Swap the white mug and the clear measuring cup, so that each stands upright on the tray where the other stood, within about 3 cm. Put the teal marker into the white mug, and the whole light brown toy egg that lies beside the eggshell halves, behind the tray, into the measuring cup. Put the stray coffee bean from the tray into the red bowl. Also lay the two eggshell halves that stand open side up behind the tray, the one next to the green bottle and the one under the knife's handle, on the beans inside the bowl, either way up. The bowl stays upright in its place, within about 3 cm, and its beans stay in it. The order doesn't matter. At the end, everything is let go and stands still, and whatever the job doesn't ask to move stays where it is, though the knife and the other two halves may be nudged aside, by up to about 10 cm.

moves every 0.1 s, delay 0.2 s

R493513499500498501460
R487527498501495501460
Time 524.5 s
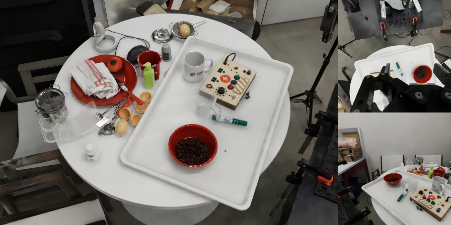C555 R597668418507598484440492421083e685596354

R485530497501494501460
R481537495501492501460
R479540495501491502462
R477543495502491503472
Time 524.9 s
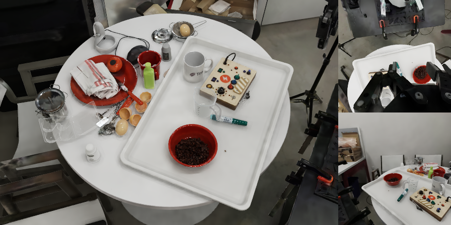C555 R594675418508599485442492419050e684595355

R482533495501493502482
R482533495501492502491
R480535495501491503500
R476540495501490503500
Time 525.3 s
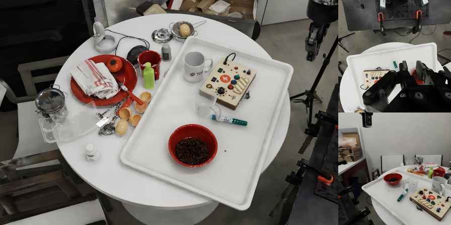C555 R589686417508599487448493415022e680593359

R481532494501492503500
R481534494501492502500
R479536494501492503500
R477541494501491503500
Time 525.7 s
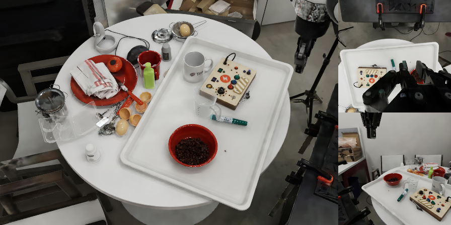C555 R584697416507599489454494411022e675590362

R481532494500493502500
R481534494500493502500
R478536494500492503500
R476541494500491503500
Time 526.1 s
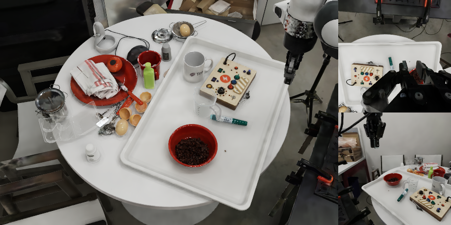C555 R580706415506599491459495409022e669589366

R481533493499493502500
R480535493499493502500
R478537494500492503500
R475541493500491503500
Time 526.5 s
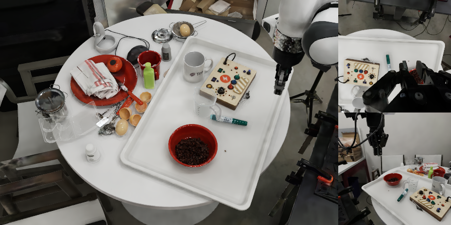C555 R575716414506600493465495406022e660587371

R480533493500493502500
R480535493500493502500
R478537494500492502500
R474540495500491503500
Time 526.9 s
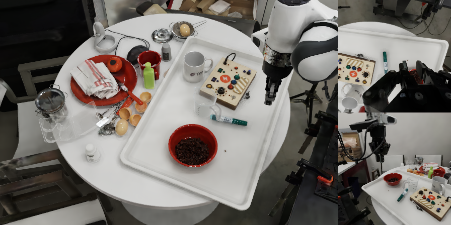C555 R569728413504600495472496404022e648587377

R478532496499493502500
R476535496500493502500
R474537497500492502500
R472542495500491503500
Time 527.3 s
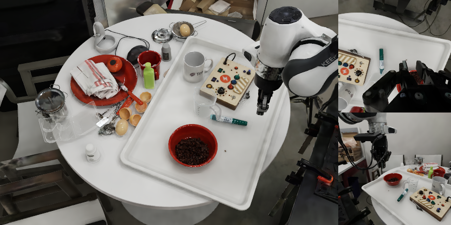C555 R565738412503600496479496402022e636589381

R477534496500493502500
R477537496500493502500
R475538497501493502500
R473542497501492502500
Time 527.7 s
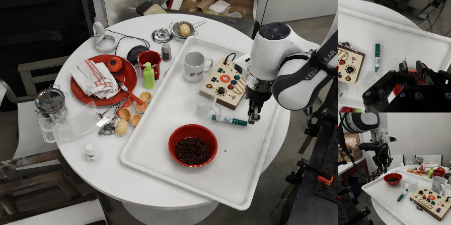C555 R560747411502600496485497401022e625592385

R477534497501493502500
R477537497501492502500
R477540498501492502500
R475544498501491502500
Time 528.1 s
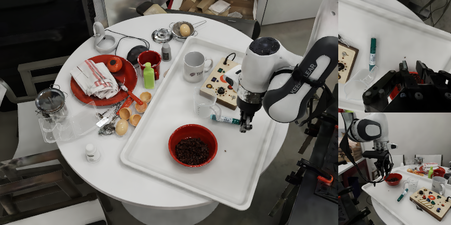C555 R555757410501600497491498400022e613598388

R479535499501492502500
R481536499501492502500
R483534500502492502500
R484533500502492502500
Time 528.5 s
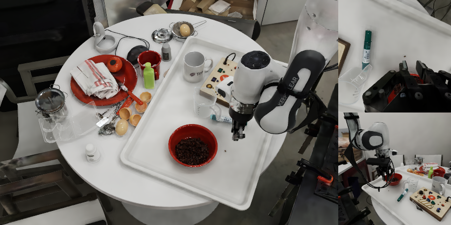C555 R550769409499600498498498400022e602607392

R485530500502493502500
R488524501502494501500
R490520502502495501500
R492516503501496501500
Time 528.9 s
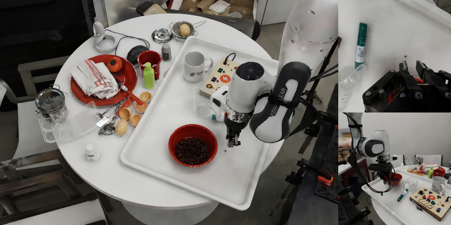C555 R547777408498600498502498400022e595613394

R494513504501497501500
R495512504501497501500
R495511504501497501500
R496511504501497501500
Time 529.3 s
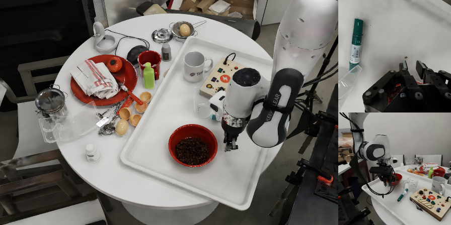C555 R547782407498600498503498400022e592617395

R496511504501498501500
R496508504501498501500
R496506504501498501500
R496503504501498501500
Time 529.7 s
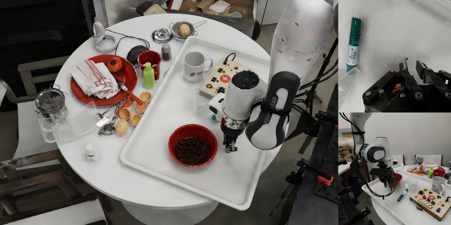C555 R546784407498600498503498400022e590620395

R496501504501498501500
R497500504501498501500
R497500503501498501500
R498500503
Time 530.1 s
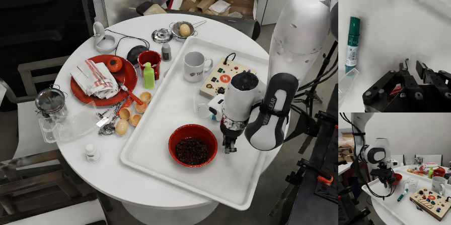C555 R546785408498600498503498400022e590620395

R499501503
R500501502
hold
hold
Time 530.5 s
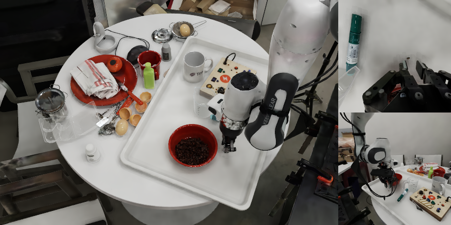C555 R545785408498600499505499400022e590621396

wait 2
R500502500
R500505500
R501507501
R501510501
R500511501
R500510500
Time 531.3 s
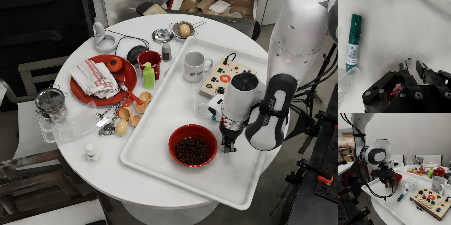C555 R546786408498600499505499400022e589622396

R499510500
R499510500
R499509500
R499508500
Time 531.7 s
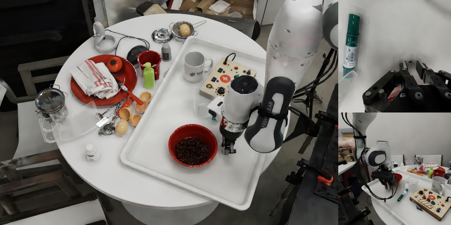C555 R546789409498600499505499400022e588624396

R499507500
R499506500
R499506500
R500500500
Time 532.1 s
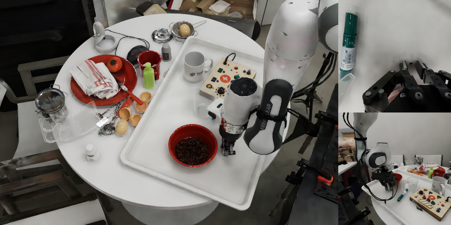C555 R546791409498600499505499400022e586626397

hold
hold
hold
R500501500
hold
R500503500
R500500500
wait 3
R500500500500500500478
R500500500500500500478
R500500500500500500482
R501500499500500500492
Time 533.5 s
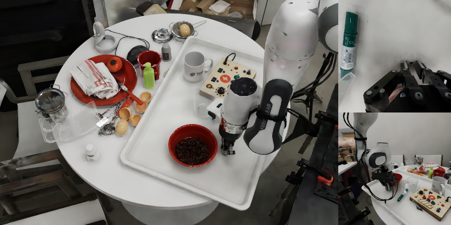C555 R545791409497600499505499400013e586626397

R501500499500500500494
R501500499500500500494
R501500499500500500494
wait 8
R501485499
R502469499
R501447499500503500494
R503429498500506499494
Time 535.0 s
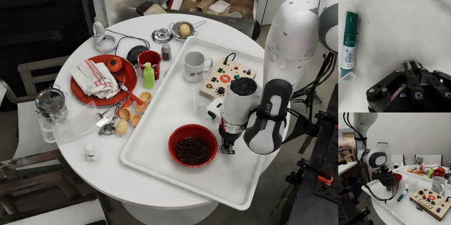C555 R545790409497600500505500400006e588624396

R499418496499510498494
R495414494499513498494
R484436491499514498494
R475461489499514498494
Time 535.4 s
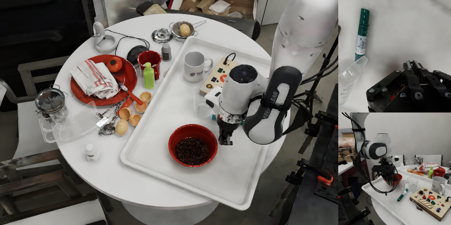C555 R541776411496600500502500400006e594615394

R472484488499513498494
R468507490498513498494
R465520493498513498494
R464529495498512498494
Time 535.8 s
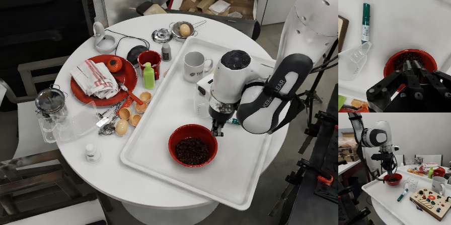C555 R533763409495600501493501400006e600608388

R469535497499512498494
R475536497499511498494
R481534497499510498494
R485528497499509499494
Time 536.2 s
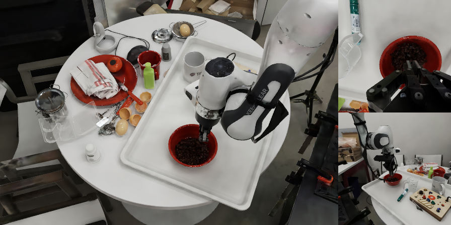C555 R524770408495600501485501401006e593614387

R487522498499508499494
R490517499499507500494
R492513499499506500494
R495511498499506500494
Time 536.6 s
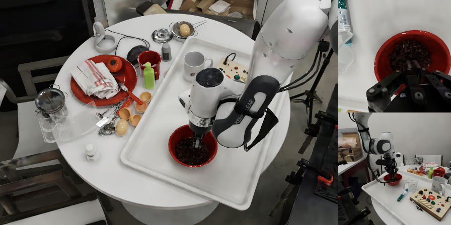C555 R521779407497600501480501402006e586622388

R496510498499506500494
R496510497499506501494
R496511497499505501494
R496508497499505501494
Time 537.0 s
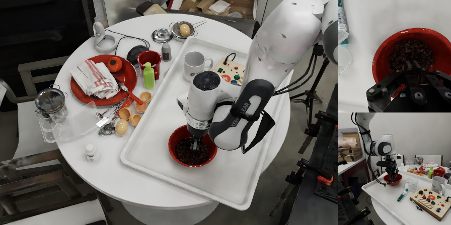C555 R520782408498600501478501402006e585625388

R497506497499505501494
R496503497499505501494
R497501497499505501494
R497500497499505501494
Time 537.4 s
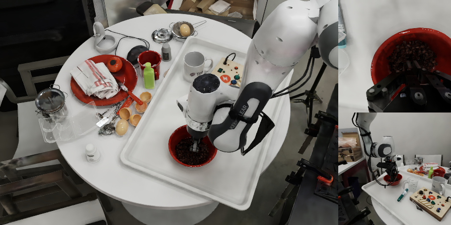C555 R520784408497600501478501402006e584626388

R497499497499504501494
R498500496499503500494
R498500496
R499500497
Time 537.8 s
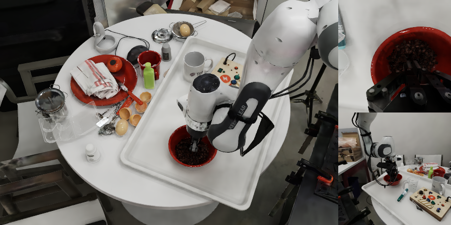C555 R519784408497600501476500403006e583627388

hold
hold
hold
hold
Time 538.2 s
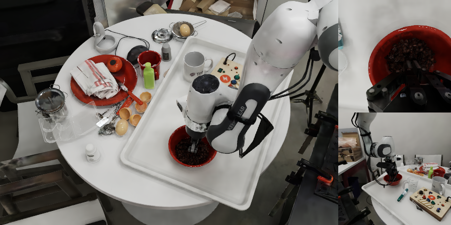C555 R519784407497600501474500403006e583627387

R501500500500500500516
R501500500500500500516
R501500500500500500515
R501500500500500500505
hold
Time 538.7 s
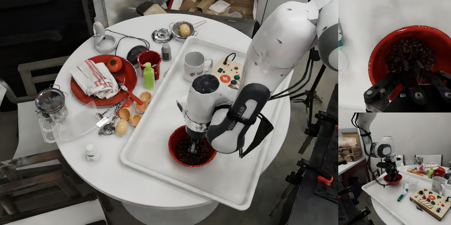C555 R519784407497600501474500403022e583627387

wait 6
R499483502500501501500
R498466504501503501500
R491459515501505502500
R487456525502506503500
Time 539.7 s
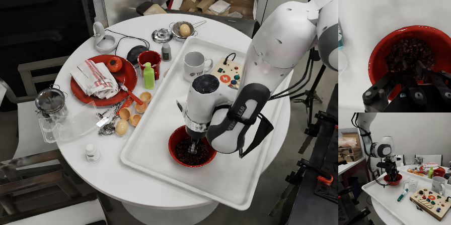C555 R518783407496600501474500404022e584626387

R486460531502506502500
R483471535501506502500
R479481538501507502500
R476489541501507502500
